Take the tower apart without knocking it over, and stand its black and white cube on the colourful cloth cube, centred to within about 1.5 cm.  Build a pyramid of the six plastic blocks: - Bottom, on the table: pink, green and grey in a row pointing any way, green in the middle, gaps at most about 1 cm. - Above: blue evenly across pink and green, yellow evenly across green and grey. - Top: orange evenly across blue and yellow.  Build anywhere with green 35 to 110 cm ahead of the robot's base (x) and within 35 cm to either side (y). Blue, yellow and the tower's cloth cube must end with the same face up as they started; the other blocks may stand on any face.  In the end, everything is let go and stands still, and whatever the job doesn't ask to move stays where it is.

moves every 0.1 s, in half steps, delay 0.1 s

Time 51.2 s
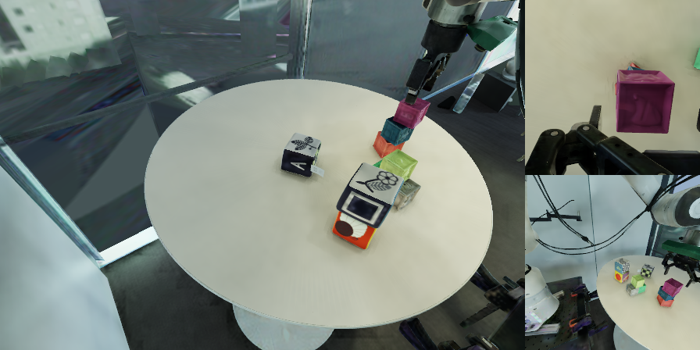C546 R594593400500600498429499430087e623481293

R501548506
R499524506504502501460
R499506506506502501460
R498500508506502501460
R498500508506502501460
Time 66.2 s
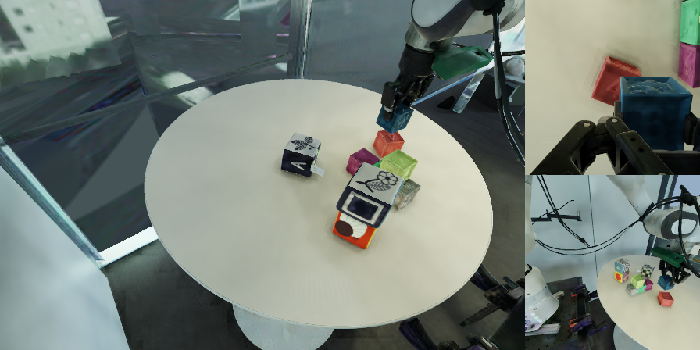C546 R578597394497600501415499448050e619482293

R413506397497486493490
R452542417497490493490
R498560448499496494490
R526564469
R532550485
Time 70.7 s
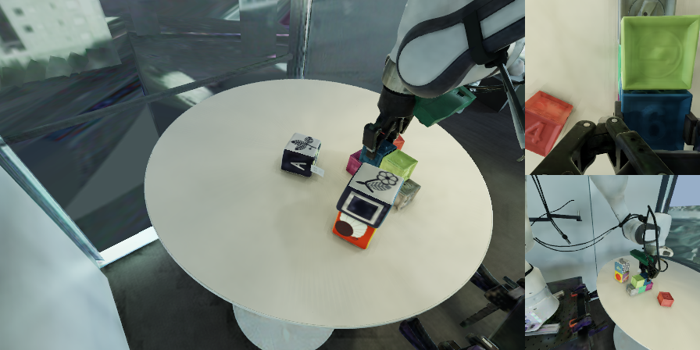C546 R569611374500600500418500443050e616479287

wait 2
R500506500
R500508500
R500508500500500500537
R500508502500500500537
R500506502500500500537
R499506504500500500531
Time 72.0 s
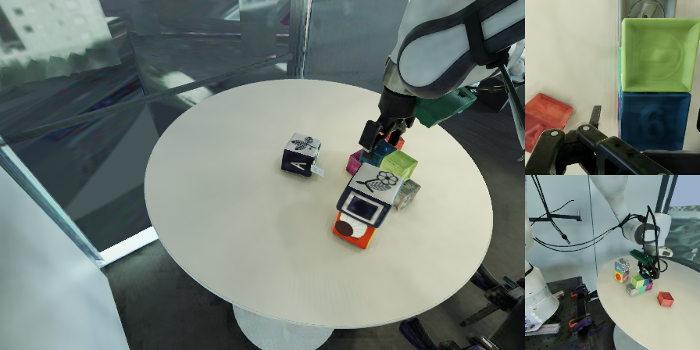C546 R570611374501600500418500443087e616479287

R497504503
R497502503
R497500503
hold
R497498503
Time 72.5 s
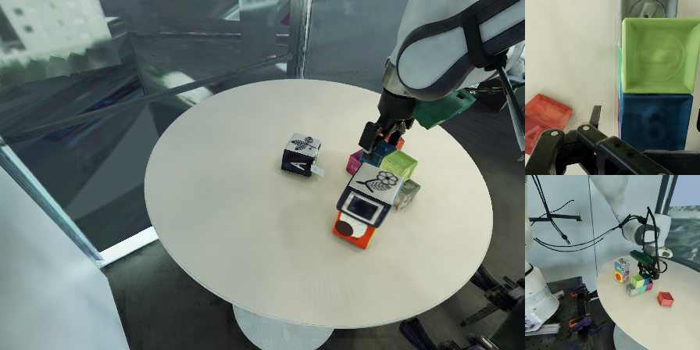C546 R570612374501600500418500443087e616479287

R498484501
R498470501
R502436500500502500500
R504406499498506500500
R535394527496520499500
R561394556496536499500
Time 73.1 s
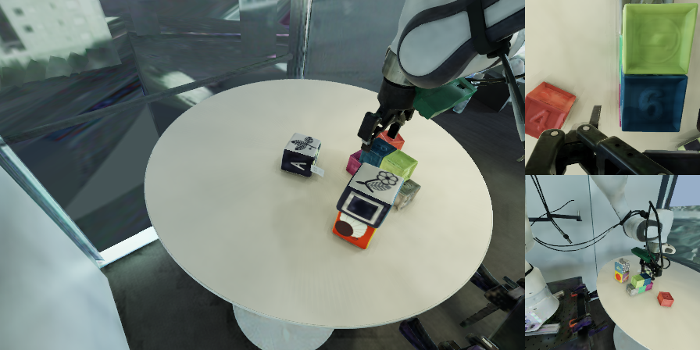C546 R569606377500600502417500444087e617479286

R586446586496550499500
R599500604494560499500
R590550599494556501500
R573582591492552500500
R544596568491538502500
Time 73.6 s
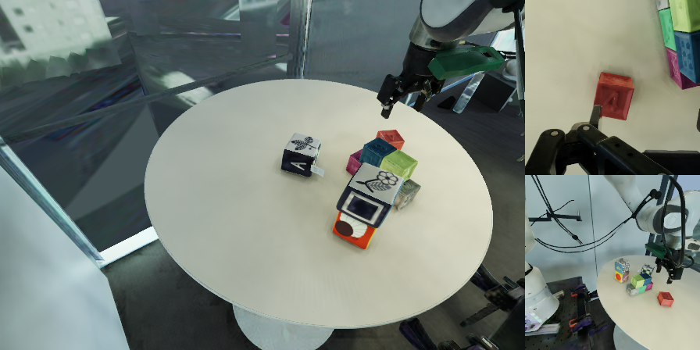C546 R585598393501600503404502471087e620479289

R521594550495528503500
R503576531497516503500
R494556517499510504500
R491530510499506504500
R490510506499506504500
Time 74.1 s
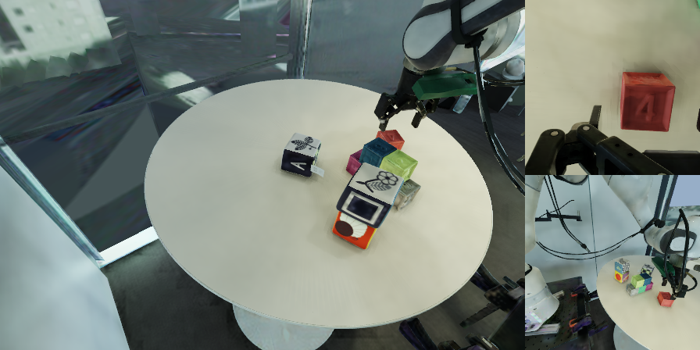C546 R591614401502600500401502483087e617488299

R491498504499504504500
R491494502499504506500
R492496500499504506500
R492498498497504505500
R495498497
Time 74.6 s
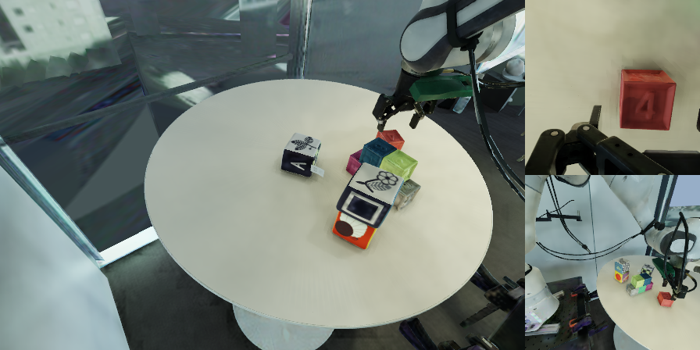C546 R590615402502600501401502484087e616489300

R497498497
hold
R501500496
R501500496
R501500496
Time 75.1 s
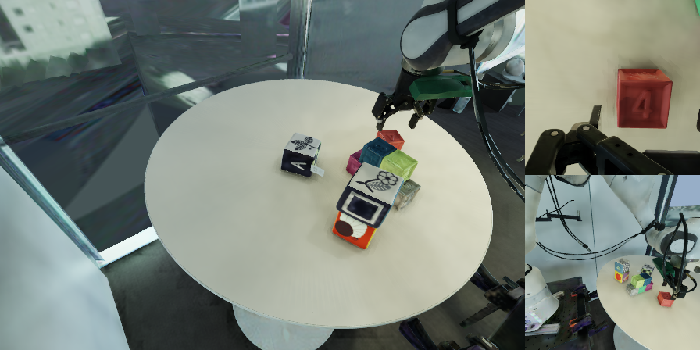C546 R589615402500600500401500485087e617489301

hold
hold
hold
hold
hold
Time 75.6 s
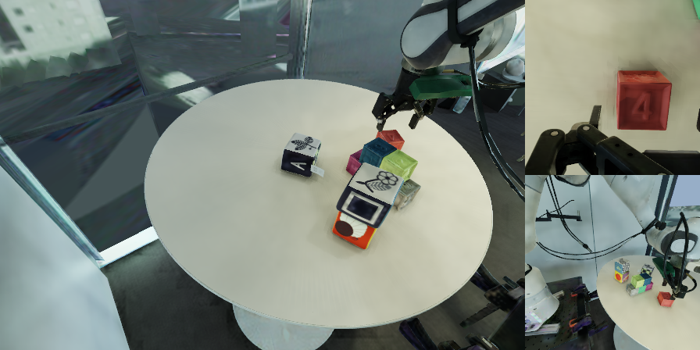C546 R589615401500600499401500485087e617490301

R501518504
R501538506500500498500
R500562508
R500582510502502500500
R497566514
R499542514
R498518516506500501460
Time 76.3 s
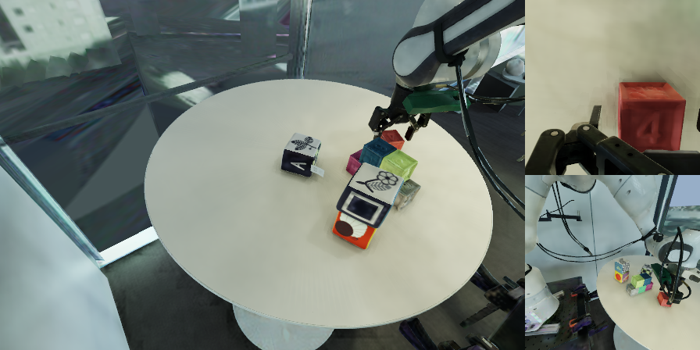C546 R590625400501600497401500486087e615494304

R496500516508500502460
R497496514508500502460
R497496512506500501460
R499498506504500501460
R500500502502500500460
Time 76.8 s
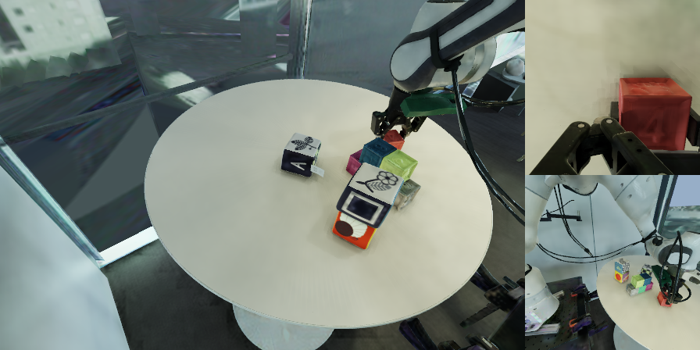C546 R589626402500600499401500486054e615495305

R500502500502500500460
R500502498502500500460
R501504496500500500460
R501502494
R501502494
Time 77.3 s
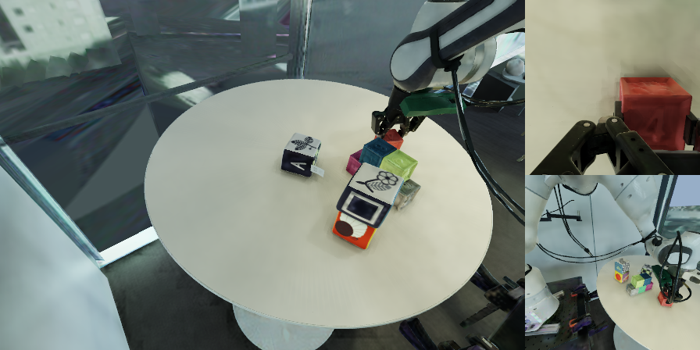C546 R589626403500600500401500486050e615495305

R501502494
R501502494
R501488494
R501476494
R501442494500498500490
R501410494
R499366487498488500490
R499334477497478497490
R494318455497466495490
R489316436497458495490
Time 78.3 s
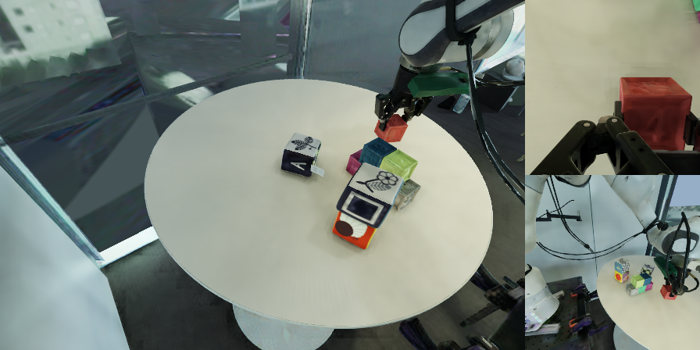C546 R587607403498600501402498479050e618487298

R473344399497454495490
R463374370497452495490
R459426353497454493490
R458466348497458493490
R469504363497466493490
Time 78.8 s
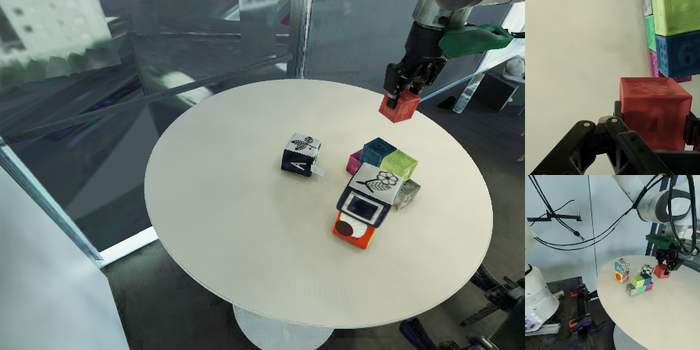C546 R578587387497600500410498457050e622476284

R476524385501472494490
R491538424503478495490
R501542453503484495490
R509534480505490497490
R509524496505494497490
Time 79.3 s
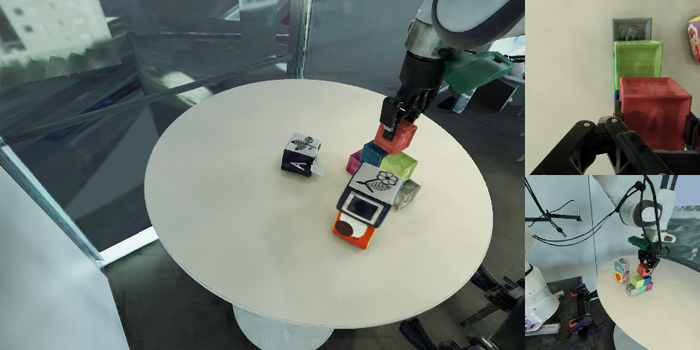C546 R572594368499600498417498445050e623472276

R509510506505494497490
R506500510503494497490
R504496511503496497490
R504494511
R504494511
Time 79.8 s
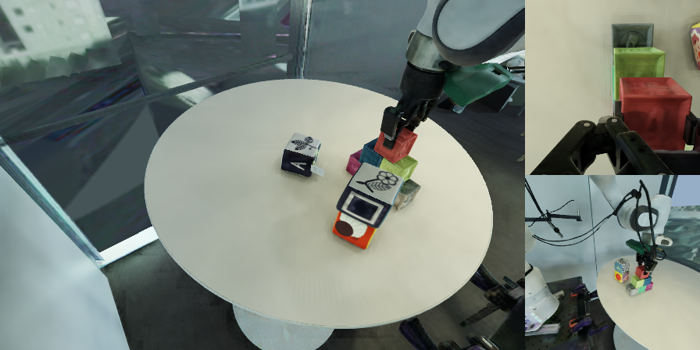C546 R573597367499600499417498444050e623472276

R503494513
R504494511
R502494511
R500494508
R501496506
hold
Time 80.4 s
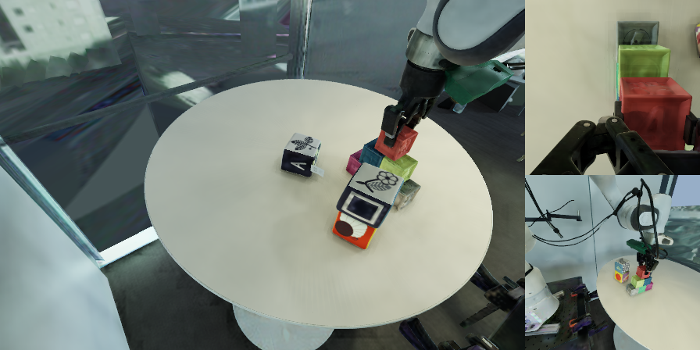C546 R574596368500600500418500443050e623472276

hold
hold
hold
R500508498
R498512500
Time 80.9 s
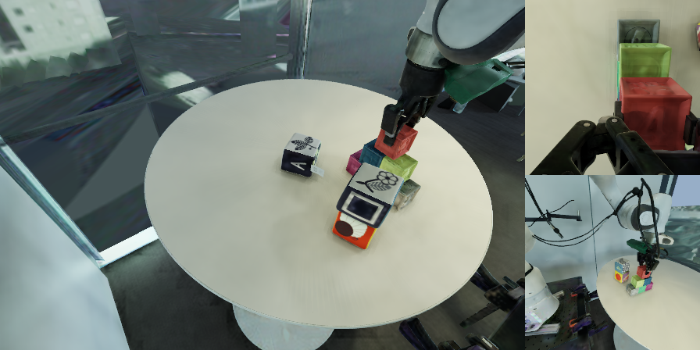C546 R573596369500600500418500443050e623472276

R498514500
R498514500
R498510501
R498504501
R497502503501500502537
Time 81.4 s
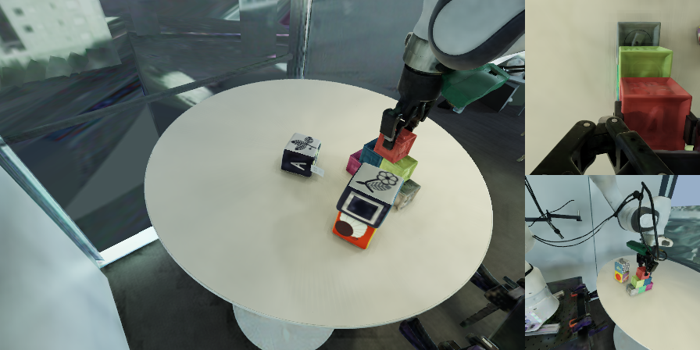C546 R574598368501600499418500442050e622473277

R497500503501500502537
R498500501501500502537
R498500501501500502531
R500502502502500500522
R500502500500500500514
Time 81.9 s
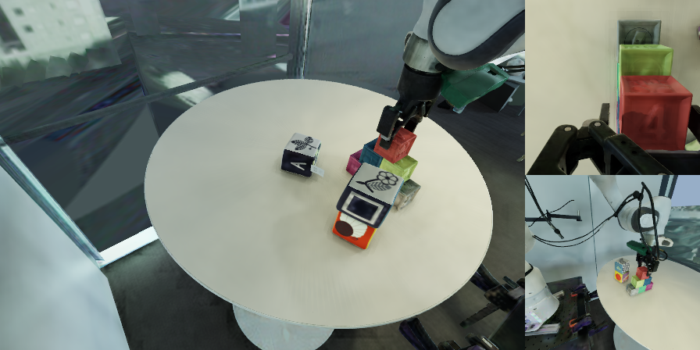C546 R573598369500600500418500442082e623473277

R500502498500500500505
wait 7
R500484498
R500468498
R503430495
R507396489
R517380471
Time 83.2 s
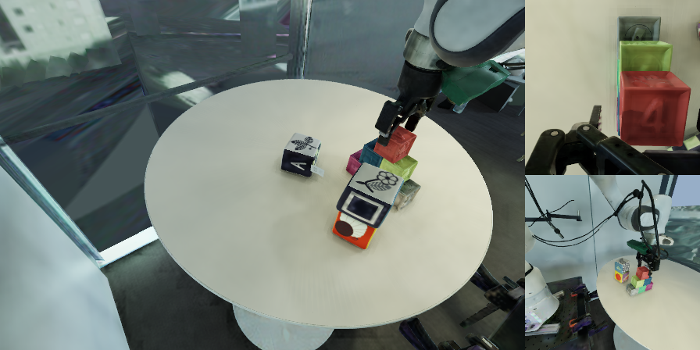C546 R573595369500600501418500442087e623472276

R527380455
R533406446
R536434443
R532466452
R527484463
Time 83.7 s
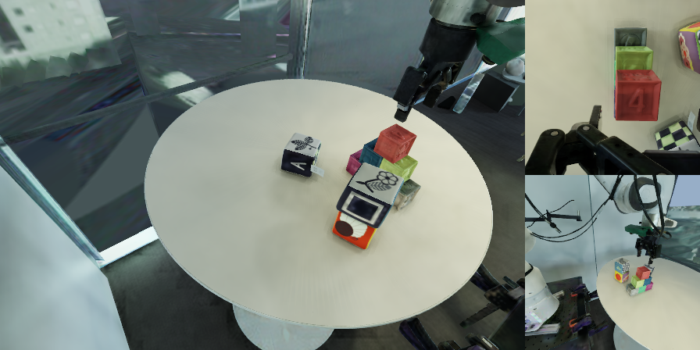C546 R575579365499600501418500442087e629468266

R521492474
R517494481
R513492487
R513490487
R511490488
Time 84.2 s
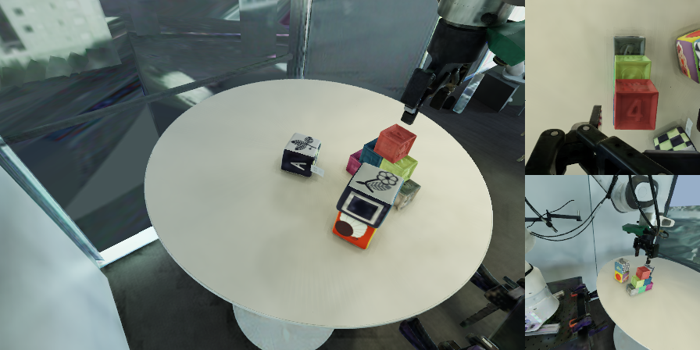C546 R576578362499600501419500442087e631467263

R508490492
R505494495
R502498499
hold
hold
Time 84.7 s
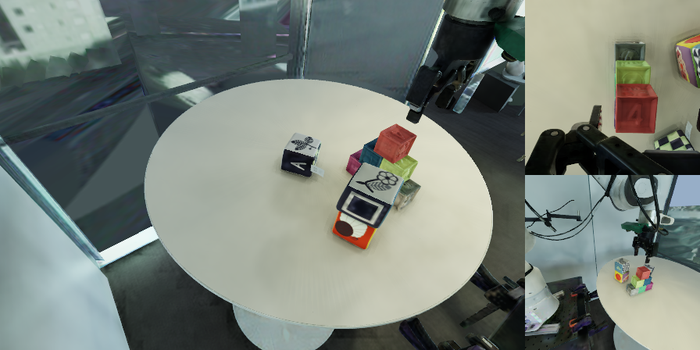C546 R578577361500600500418500442087e632467262

hold
hold
hold
hold
hold
